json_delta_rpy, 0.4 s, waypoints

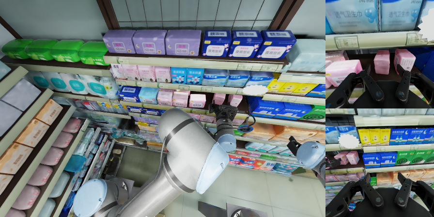R 382 -520 147, 90 -8 -42, -9 -100 0, 87. L 593 -198 86, 97 -2 -25, -2 -100 -3, 82. Camera 73 -4 764, 52 19 -83, 20 -98 -10

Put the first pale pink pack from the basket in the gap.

{"right": {"position": {"x": 0.9, "y": -0.4, "z": 0.1}, "rotation": {"roll": 0.2, "pitch": -0.2, "yaw": 0.0}}, "left": {"position": {"x": -112.6, "y": 1.4, "z": 10.0}, "rotation": {"roll": -1.4, "pitch": 0.0, "yaw": -8.8}, "grip": 0.93}}
